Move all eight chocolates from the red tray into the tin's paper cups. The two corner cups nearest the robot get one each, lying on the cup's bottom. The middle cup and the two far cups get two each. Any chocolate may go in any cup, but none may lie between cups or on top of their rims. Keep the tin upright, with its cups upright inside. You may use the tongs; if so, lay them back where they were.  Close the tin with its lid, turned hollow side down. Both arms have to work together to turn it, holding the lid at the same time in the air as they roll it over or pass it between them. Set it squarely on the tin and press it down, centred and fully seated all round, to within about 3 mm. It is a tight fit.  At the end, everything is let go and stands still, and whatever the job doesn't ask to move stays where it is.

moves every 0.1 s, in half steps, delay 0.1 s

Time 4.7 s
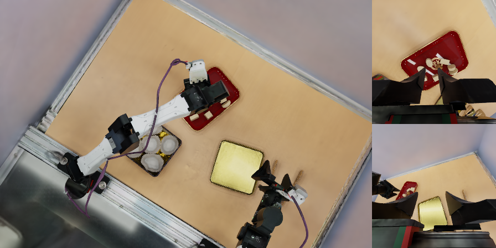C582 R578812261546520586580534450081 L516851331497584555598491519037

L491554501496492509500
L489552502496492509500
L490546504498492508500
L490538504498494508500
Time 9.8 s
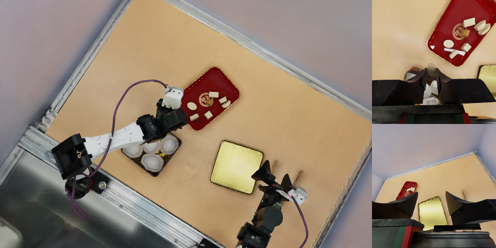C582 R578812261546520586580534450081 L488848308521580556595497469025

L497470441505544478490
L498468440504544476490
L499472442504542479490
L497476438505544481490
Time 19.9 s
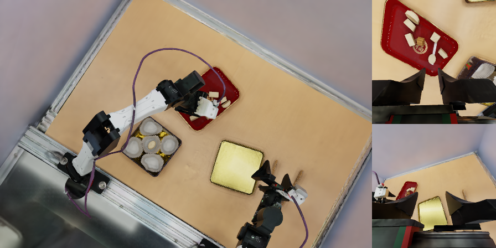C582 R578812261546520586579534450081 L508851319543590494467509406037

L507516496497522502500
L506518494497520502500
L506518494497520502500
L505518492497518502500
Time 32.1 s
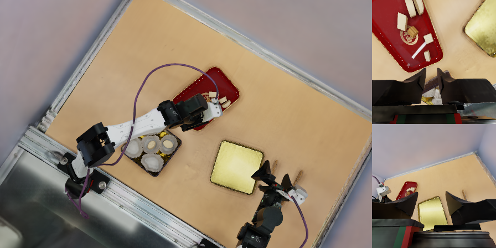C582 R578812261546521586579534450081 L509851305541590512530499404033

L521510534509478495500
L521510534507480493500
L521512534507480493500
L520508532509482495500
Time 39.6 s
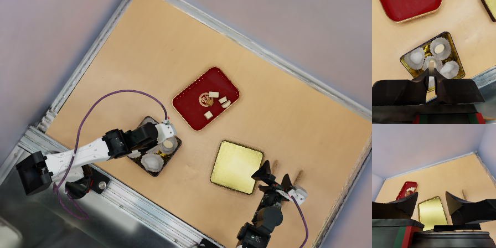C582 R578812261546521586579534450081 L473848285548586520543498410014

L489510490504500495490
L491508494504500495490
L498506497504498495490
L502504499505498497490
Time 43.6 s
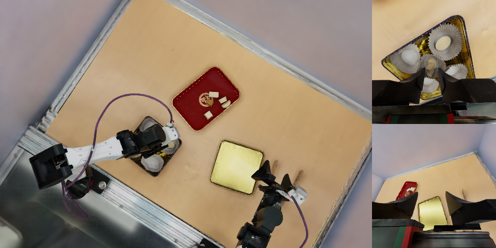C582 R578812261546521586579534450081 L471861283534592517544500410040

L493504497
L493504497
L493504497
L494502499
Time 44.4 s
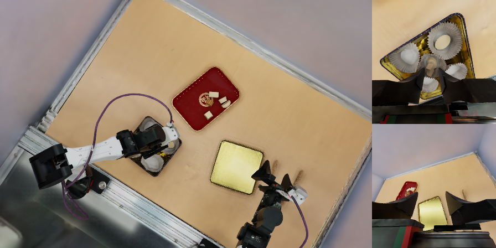C582 R578812261546521586579534450081 L471861283535592516544500410041

L502404503518496461500
L522418520516486469500
L538446535512476481500
L552474546506468494500
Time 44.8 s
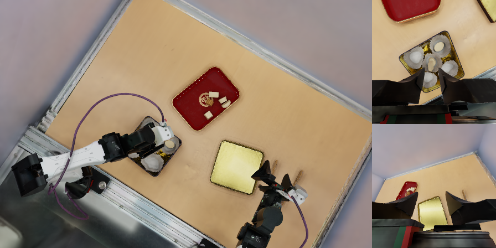C582 R578812261546521586579534450081 L473847284551583523544498410041

L567480560505464497500
L577478568509462495500
L580480573509462495500
L559486558507468496500
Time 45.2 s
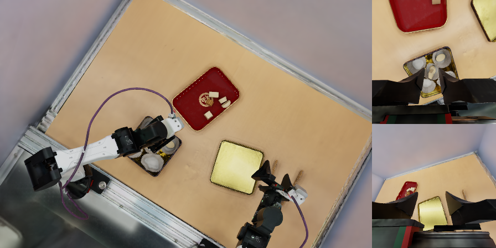C582 R578812261546521586579534450081 L482846291546584529555499416041

L558486560507468496500
L559484562507466496500
L574484570508462498500
L555488558508468498500
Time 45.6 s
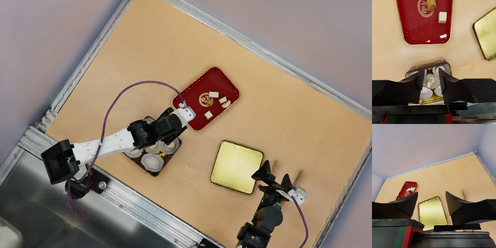C582 R578812261546521586579534450081 L492846298542584535564500423041

L548492555507468500500
L547490558507466500500
L564488569507462500500
L547492558507468500500
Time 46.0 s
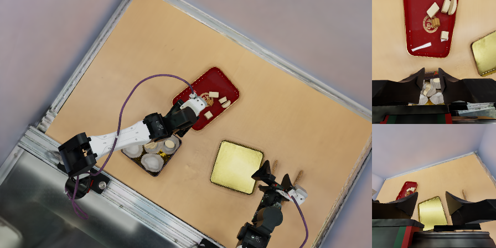C582 R578812261546521586579534450081 L504845307537584541573501432041

L543494554506470499500
L541494555505470497500
L560488566506468491500
L548492555507472493500
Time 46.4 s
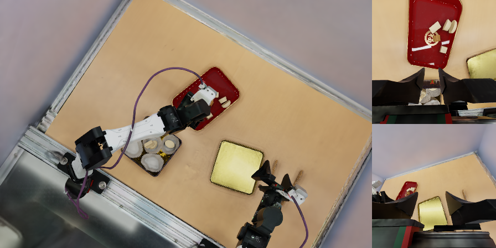C582 R578812261546521586579534450081 L512845313533584544579500439041

L544500553505474492500
L546504552505476490500
L562504563505474485500
L551532556505476492500
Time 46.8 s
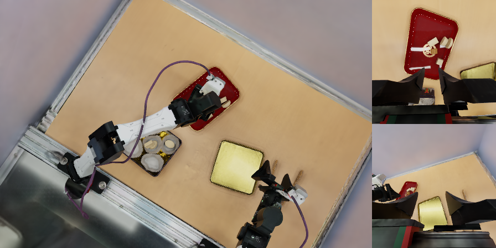C582 R578812261546521586579534450081 L521846319533582546584497446041

L536552543502480499500
L516552526500484504500
L505548516501488506500
L501536513503490505500
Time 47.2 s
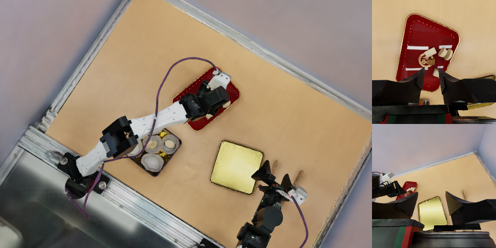C582 R578812261546521586579534450081 L526855324530583546587496450041

L504526514504492502500
L505522516506492501500
L507520515506492501500
L507514515504494500500
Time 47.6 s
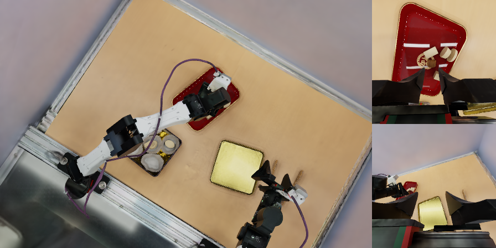C582 R578812261546521586579534450081 L526861324527585545587499451041

L508510514506494499500
L508508514506494499500
L507508512506496499500
L510510513505496497500
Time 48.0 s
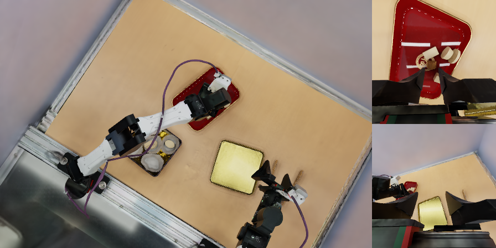C582 R578812261546521586579534450081 L526864324525586544587500451041

L510506513505496497500
L510502513507496496500
L510498513507496496500
L511494514506496494500
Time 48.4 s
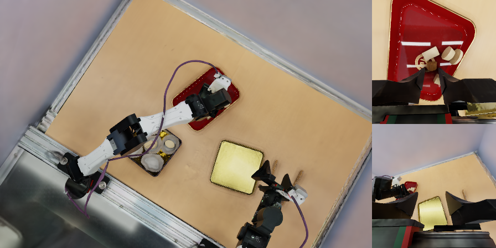C582 R578812261546521586579534450081 L526866324524587543587500451041

L510494513507496496500
L510494513507496496500
L510494513507496496500
L506494510505496497500
L505494509505496497500
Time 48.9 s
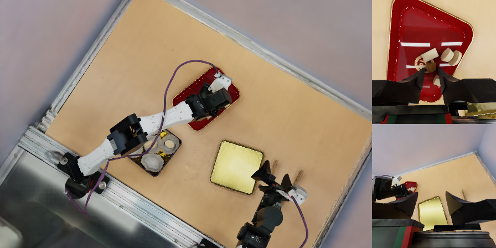C582 R578812261546521586579534450081 L527866324525586544587500451041

L501496506
hold
hold
hold
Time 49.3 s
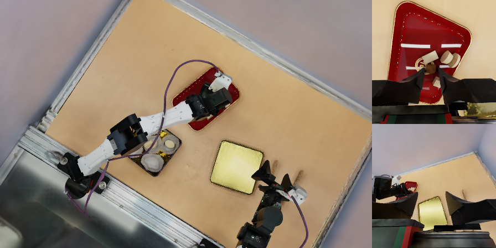C582 R578812261546521586579534450081 L527866326526585547588500452041

L498500497
L498500497
L498500497
L498502497
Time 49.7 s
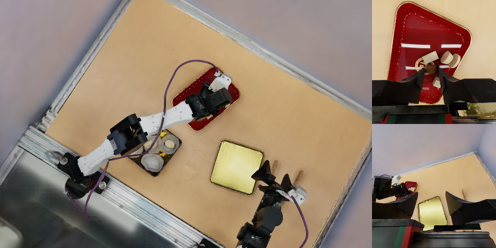C582 R578812261546521586579534450081 L527866326526584547588500452041

L498502497
L498502497
hold
L498502497498500501472
L498502497498500501472
L496500498498500501479
L498502497498502501488
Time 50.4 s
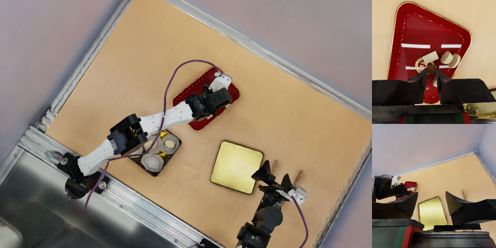C582 R578812261546521586579534450081 L527866326526584547588500453025

L498502497498502501488
L498502497498502501488
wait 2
L498478497501502497490
L498456497503502493490
L498416497506508487490
L497378495510516478490
L490360480513532471490
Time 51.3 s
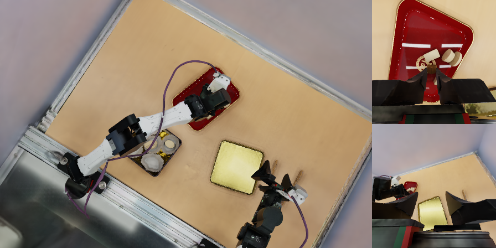C582 R578812261546521586579534450081 L525864325526585546588500452025

L484356467516544464490
L476388454516550469490
L475422447515550474490
L480450449512546478490
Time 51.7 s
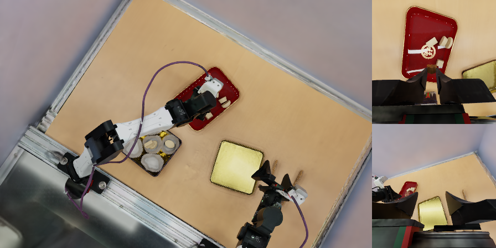C582 R578812261546521586579534450081 L518849318541580544579493439025

L479466443510546482490
L477466439510548482490
L476460438512546481490
L476456435513546480490
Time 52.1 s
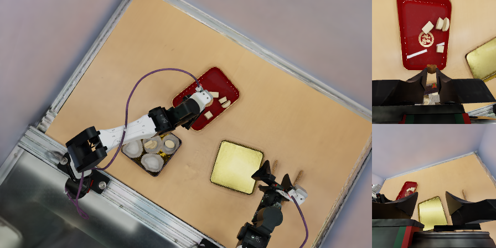C582 R578812261546521586579534450081 L508849309550579536566492426025

L477456432515548482490
L474462427515548482490
L488466446512538485490
L485472446513536487490
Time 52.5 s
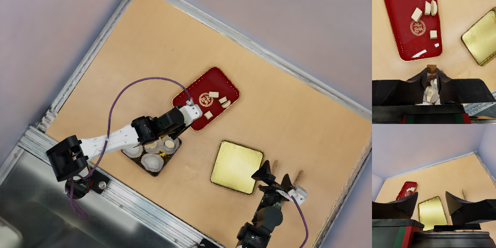C582 R578812261546521586579534450081 L500847299558576529552493415025

L484474444514534489490
L466482429515536491490
L476478442513532490490
L484498451510528496490
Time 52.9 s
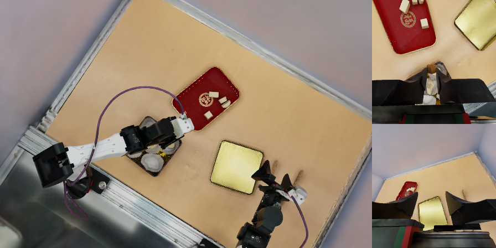C582 R578812261546521586579534450081 L493847290562575524540497408025

L490520461507524503490
L489536462504522510490
L493542474500518512490
L505536490499512510490
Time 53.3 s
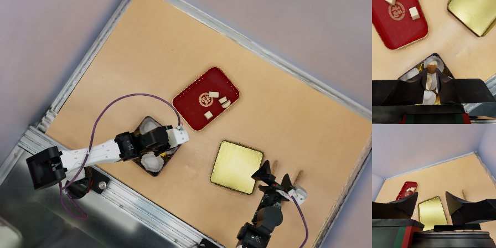C582 R578812261546521586579534450081 L489850285561576520531500405025

L509542495497508514490
L509538495497506511490
L511526498498506508490
L514512501498504504490
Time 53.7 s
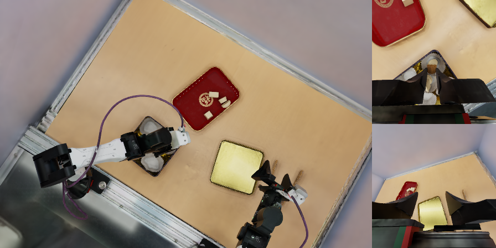C582 R578812261546521586579534450081 L487857284555582517530500405025

L514510501499504503490
L515510502499502503490
L517508504499502503490
L518508506499502503490
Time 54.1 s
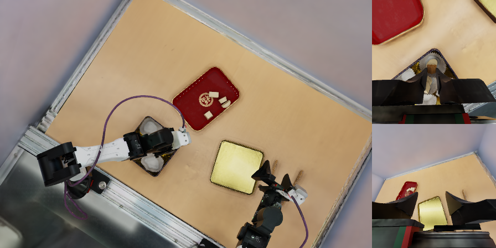C582 R578812261546521586579534450081 L486861284552584516530500405025

L518504506
L518498506
L514498503
L514498503
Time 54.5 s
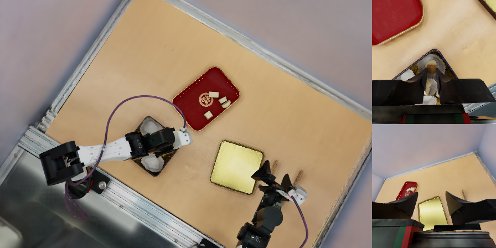C582 R578812261546521586579534450081 L487862284551585516530500405025

L514498503
L514498503
L514498503
L510498501
L506498501
hold
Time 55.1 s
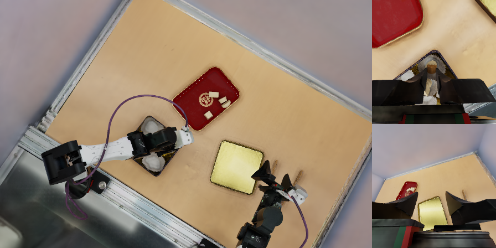C582 R578812261546521586579534450081 L488862284551585516530500405025

hold
L502498499500502500514
L502498499500500500510
L502498499500500500508
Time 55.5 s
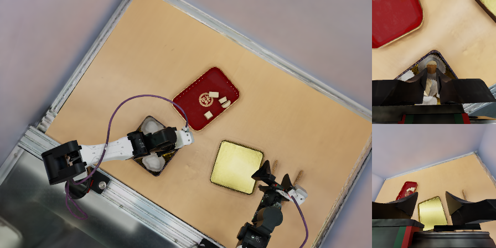C582 R578812261546521586579534450081 L488862284550585516529500404031

L502496499
L503496501
L503496501
hold
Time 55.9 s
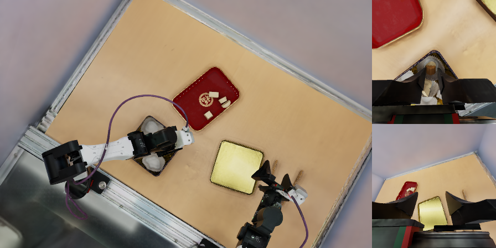C582 R578812261546521586579534450081 L488862284550585516529501404035

hold
L499476498502500492500
L499454498505500485500
L505416504508506474500
L509386511510512466500
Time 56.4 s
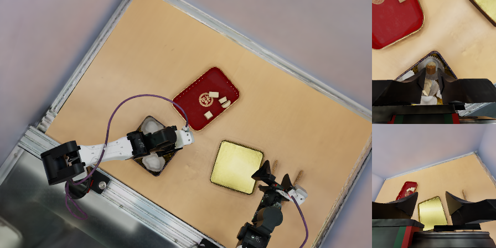C582 R578812261546521586579534450081 L490857285555582517529501404035

L523410530505518474500
L538444547501522483500
L557474561498524492500
L544496541496524498500
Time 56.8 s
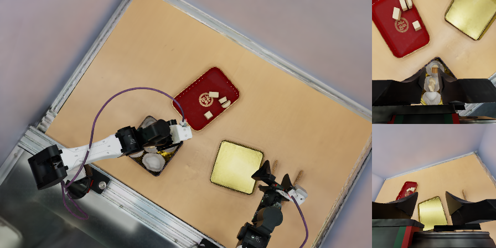C582 R578812261546521586579534450081 L494844290566574516524500403035

L544504537494526499500
L547502539493526497500
L559498553495526496500
L546500544495522496500
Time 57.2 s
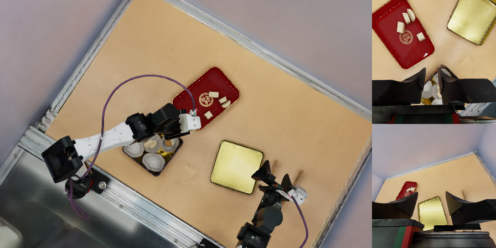C582 R578812261546521586579534450081 L502844299567574509515498401035

L543502539496522498500
L545502538493524497500
L558500551493526497500
L542504542493522497500
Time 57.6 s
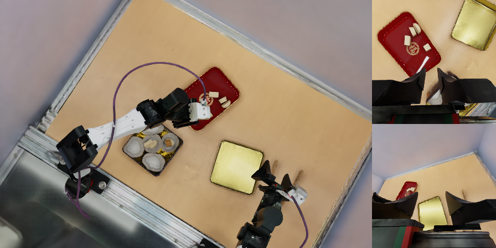C582 R578812261546521586579534450081 L510844308569573503507497400035

L539506540496520498500
L539506537499520498500
L554502549502522496500
L541506540502518496500
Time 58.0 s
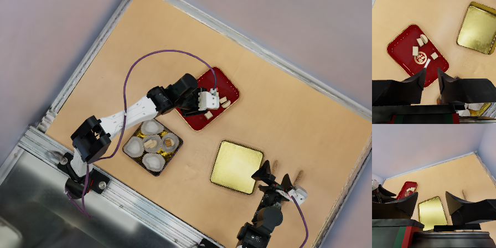C582 R578812261546521586579534450081 L519844317570572498500498400035

L535514542504516495500
L536518543507514496500
L551516556512514493500
L541514543510510494500
